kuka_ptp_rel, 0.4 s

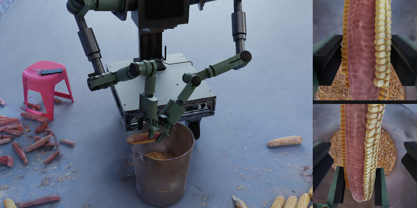R joints 132 -100 -90 -83 -7 120 83, 538 -218 403, 8 -13 -99, -92 -40 -2, 69. L joints 42 99 -14 -65 -26 33 -28, 530 -172 361, 26 -69 -67, -93 -38 2, 46. Torso joints 222. Base. Camera 1708 -515 1392, -79 24 -56, 29 96 0

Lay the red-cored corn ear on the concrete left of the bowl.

R: PTP_REL {A1 7.69, A2 1.80, A3 -0.55, A4 -6.79, A5 1.22, A6 13.27, A7 -0.20}
R: GRIP(70.0)
L: PTP_REL {A1 -0.45, A2 -2.45, A3 -0.68, A4 -5.91, A5 -0.55, A6 4.90, A7 -0.87}
L: GRIP(0.0)
